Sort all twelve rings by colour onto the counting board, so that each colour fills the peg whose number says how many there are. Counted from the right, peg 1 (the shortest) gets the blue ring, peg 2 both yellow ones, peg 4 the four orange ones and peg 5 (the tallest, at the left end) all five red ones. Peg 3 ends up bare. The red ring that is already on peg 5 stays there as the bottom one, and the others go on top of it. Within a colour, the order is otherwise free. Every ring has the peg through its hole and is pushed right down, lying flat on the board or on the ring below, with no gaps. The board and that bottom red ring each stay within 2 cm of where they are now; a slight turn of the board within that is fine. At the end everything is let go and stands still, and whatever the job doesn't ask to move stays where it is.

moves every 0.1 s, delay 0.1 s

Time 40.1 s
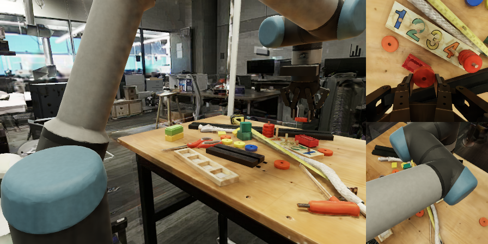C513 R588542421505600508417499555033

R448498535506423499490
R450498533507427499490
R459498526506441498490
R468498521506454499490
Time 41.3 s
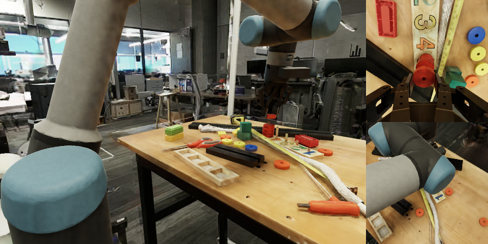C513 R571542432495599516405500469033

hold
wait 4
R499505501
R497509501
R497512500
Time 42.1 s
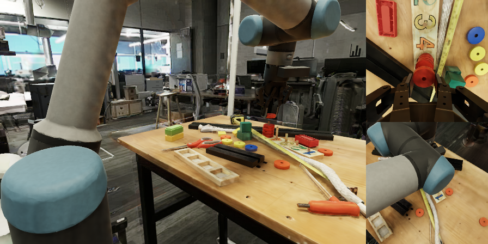C513 R571542432495598517405501469033

R498514499
R499513499
R500512499
R500511500
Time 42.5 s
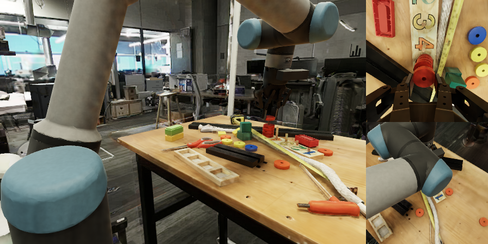C513 R570544432496598517405501469033

R501511500
R501510500
R501510500
R501508500
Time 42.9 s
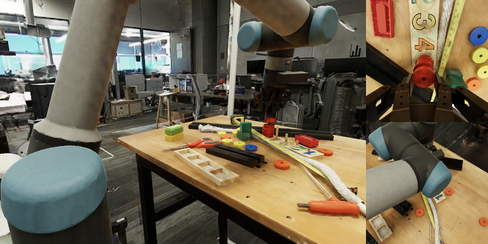C513 R570546432496598517405501469033

R500507500
R500506500
R500505500
R500504500
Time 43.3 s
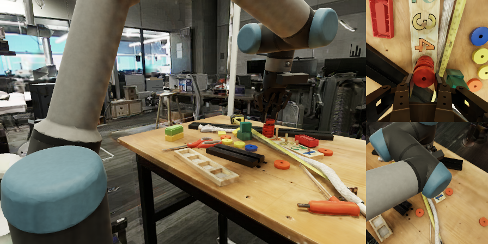C513 R570546432496598517405501469033

R500504500
R500504500
R500503500
hold
hold
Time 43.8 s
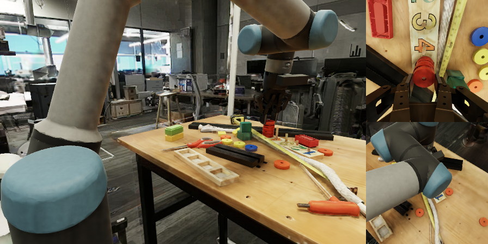C513 R570547432495598517405501469033

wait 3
R500500500
R501501500
hold
hold
R500501500500499500514
R500500500500499500512
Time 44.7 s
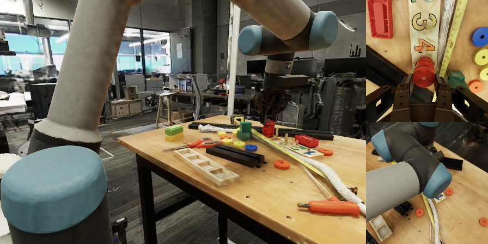C513 R571548432495598517405501469033

R500500500500499501512
R500499500500500501512
R500491500500500501509
R501483500
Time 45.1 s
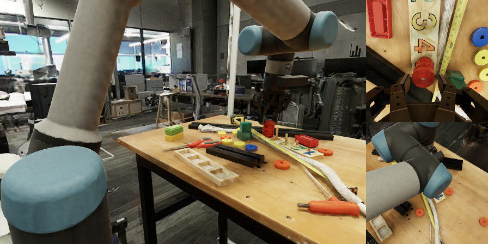C513 R570548432494598516405500468045

R504480496499503500500
R508478492499507500500
R520482476496520501500
R532486461494533502500
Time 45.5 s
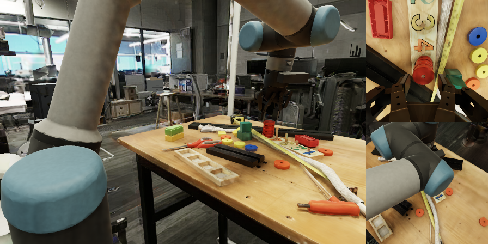C513 R571545431494599516404498471045

R547489442491548502500
R558491428489560502500
R564493420488567501500
R566494416488570501500
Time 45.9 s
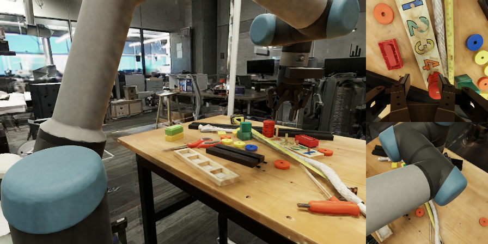C513 R582543417497599510401495512045

R558504426490561500500
R549513437491552499500
R534530457494536499500
R522545473496523499500
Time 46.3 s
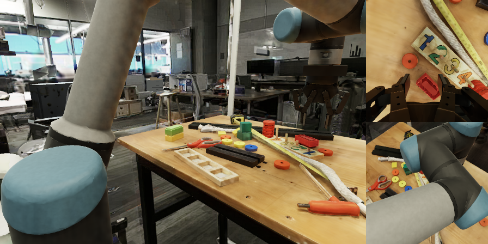C513 R595545401499600502418498558045

R513545485498512499500
R507543492499506499500
R504530495500503499500
R502519497
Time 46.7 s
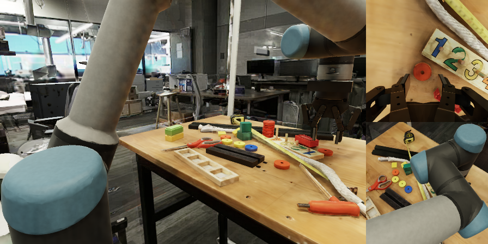C513 R598556397500600500424500565045

R501510498
R501505498
R501502498
hold
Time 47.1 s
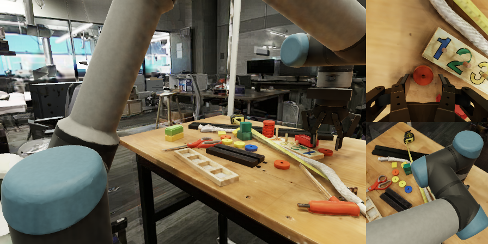C513 R598558397500600500425500566045

hold
hold
hold
hold
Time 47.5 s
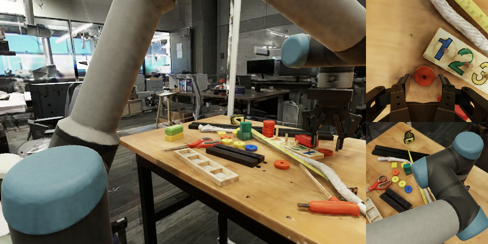C513 R598558397500600500425500566045

hold
R499504500
R499508500
R499510500
R500512500
R500509500
R500507500
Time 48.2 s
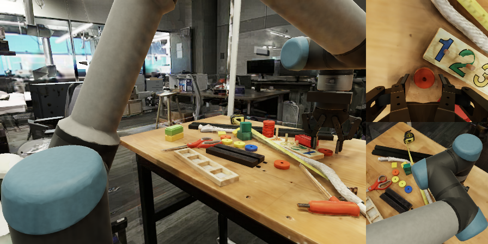C513 R598561396500600500425500566045

R500504500
R500503500
hold
hold
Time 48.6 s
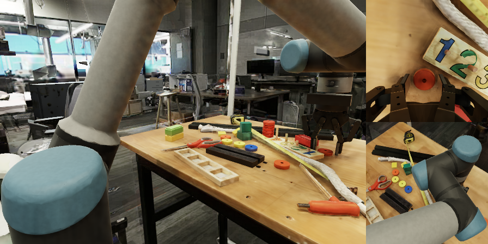C513 R598562396500600500425500566045

hold
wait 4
R500499500500500500476
R500499500500500500476
R500499500500500500476
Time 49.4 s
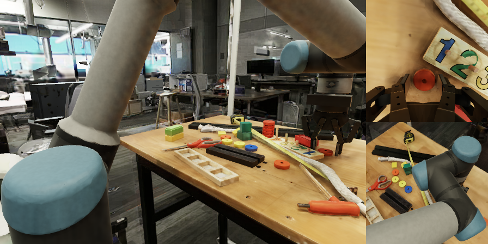C513 R598562396500600500425500566045

R500498500
R500490500500500500485
R500483500500500500488
R499463502500498500488
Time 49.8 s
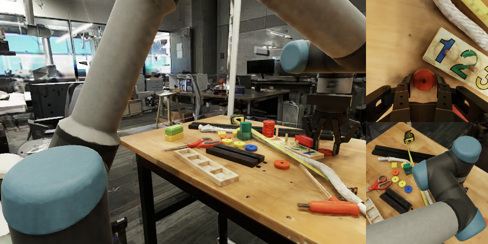C513 R598561396500600500425500566033

R498445503500497500488
R490439512500486500490
R481439522500475499490
R466453537500457499490
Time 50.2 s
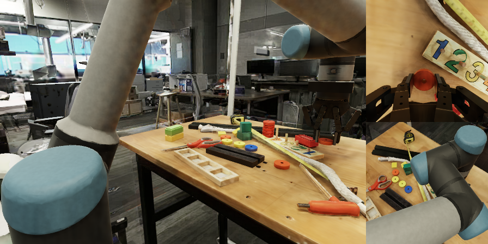C513 R597550398499600500421499562033

R455467550500443499490
R446479558500433499490
R442486562500427499490
R447491556500434499490
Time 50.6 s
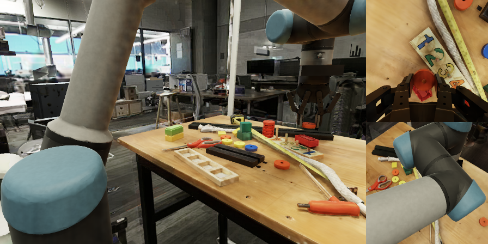C513 R586543409499600500402500518033

R453494548500443499490
R467497534500460499490
R478499522500474499490
R487504513500485500490
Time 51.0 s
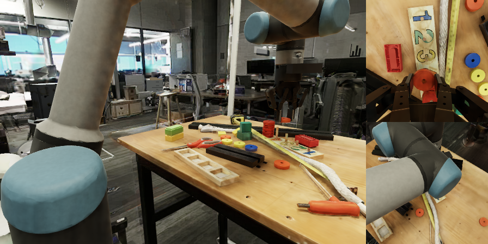C513 R576543420500600500403500475033

R493508507500492500490
R496508504500496500490
R498506502
R498504502
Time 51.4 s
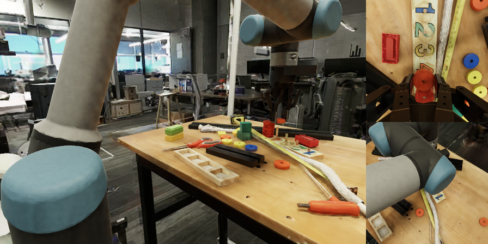C513 R575544421500600500405500469033

R499503502
R499502502
R499501502
hold
hold
